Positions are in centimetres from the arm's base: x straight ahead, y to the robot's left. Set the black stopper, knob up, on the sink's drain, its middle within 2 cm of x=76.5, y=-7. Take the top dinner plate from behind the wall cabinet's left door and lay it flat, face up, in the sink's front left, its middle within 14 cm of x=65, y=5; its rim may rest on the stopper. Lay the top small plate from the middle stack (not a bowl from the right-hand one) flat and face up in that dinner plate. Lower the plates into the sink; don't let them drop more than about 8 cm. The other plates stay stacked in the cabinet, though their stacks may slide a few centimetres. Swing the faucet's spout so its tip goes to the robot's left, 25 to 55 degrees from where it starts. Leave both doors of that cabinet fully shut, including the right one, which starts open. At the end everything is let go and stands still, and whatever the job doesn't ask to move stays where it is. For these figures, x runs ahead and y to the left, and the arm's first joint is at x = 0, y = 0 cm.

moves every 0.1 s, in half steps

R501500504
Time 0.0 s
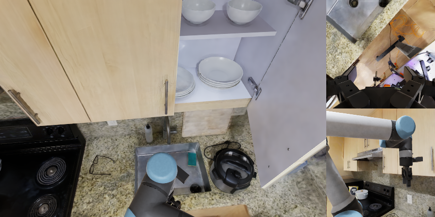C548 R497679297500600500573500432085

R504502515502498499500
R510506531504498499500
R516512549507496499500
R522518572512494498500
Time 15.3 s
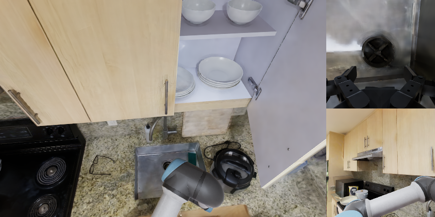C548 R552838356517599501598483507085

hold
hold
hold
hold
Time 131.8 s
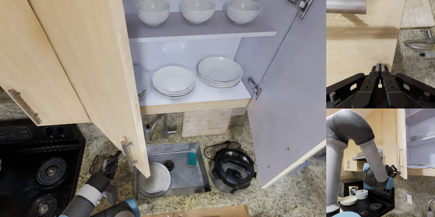C548 R455665338537517591493598484001

R542502530500492500499
R541502529500492500499
R539502530500492500499
R536502532500492500499
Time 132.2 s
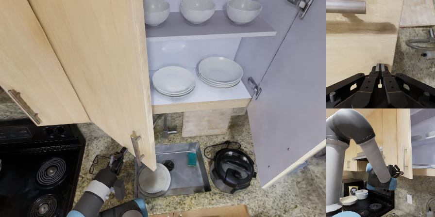C548 R459665341534517592494598484001

R535502534500492500499
R536502535500490500499
R535502536500490500499
R535502536500490500499
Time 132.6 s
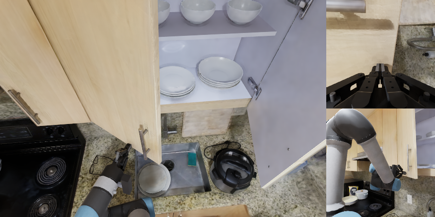C548 R463665345530517594494599484001

R536502538500492500499
R533502535499492498499
R532502536499492498499
R530502537499492498499
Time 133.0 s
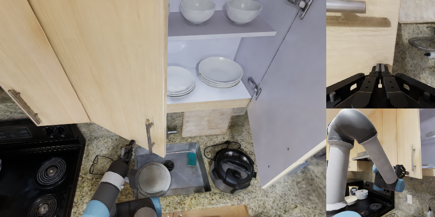C548 R466665349527517595495599483001

R530502540500492500499
R530502543500492500499
R528502544500492500499
R528502544500490500499
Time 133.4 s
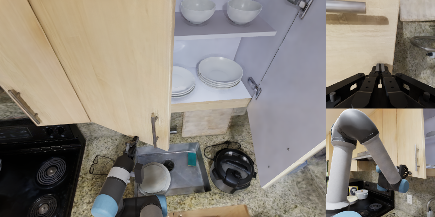C548 R470665355523517596496599483001

R528502544500490500499
R527502543500492500499
R525502544500492500499
R524502545500492500499
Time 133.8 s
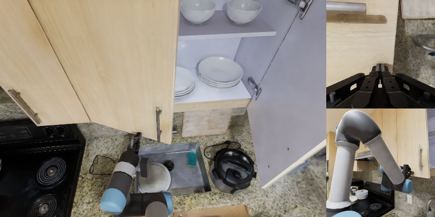C548 R473665360519517597497599483001

R521502548500492500499
R521502548500492500499
R519504549500490500499
R519504549499490498499
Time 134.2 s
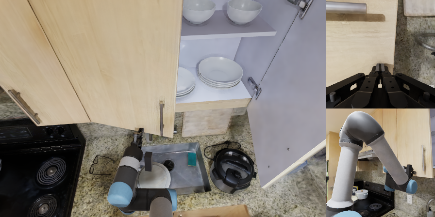C548 R475664365515517597497599484001

R519504549499490498499
R519504546499492498499
R518504545498492501499
R514504543498494501499
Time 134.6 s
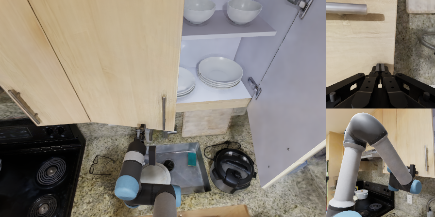C548 R476664371512517598498599483001

R511504540498494501499
R510504535500494500499
R508506532
R508506529499494498499
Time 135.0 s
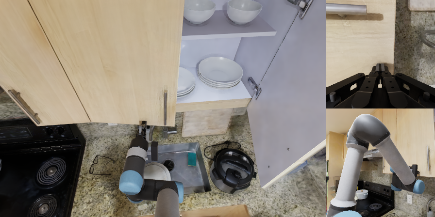C548 R477664375509517598498599483001

R507506528
R507504525
R508504522498496501499
R506504521
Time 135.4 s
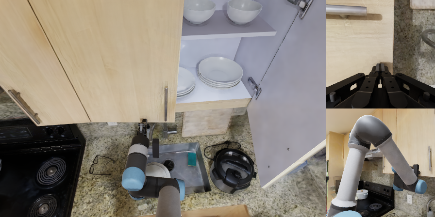C548 R478664378507517598499599483001

R507504518
R507506518
R505506516500498500499
R507506515
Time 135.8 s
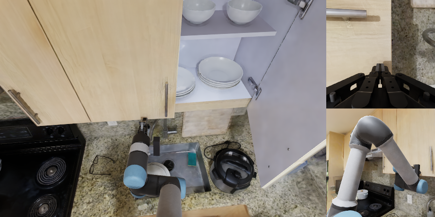C548 R478664379506517598499599483001

R506506513
R504504512
R504504512499498498499
R506504511
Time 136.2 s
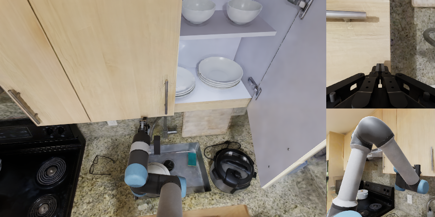C548 R478664381505517598499599483001

R506504511
R506504511
R506504511
R506504511498498501499
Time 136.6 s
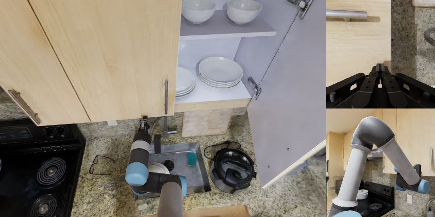C548 R478664382505517598500599483001

R506506511
R505506509
R505506509
R503506507
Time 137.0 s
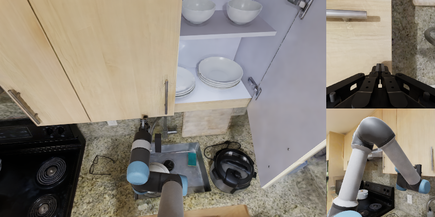C548 R479664382504517598499599483001

R503506507
R504506505
R504506505
R504504502
R504504502
R504504502
R503504500
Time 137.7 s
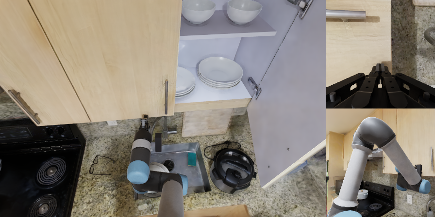C548 R479665383504517598499599483001

R501502502
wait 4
R508504501499500498499
R534518501493500495499
R574540502484502490499
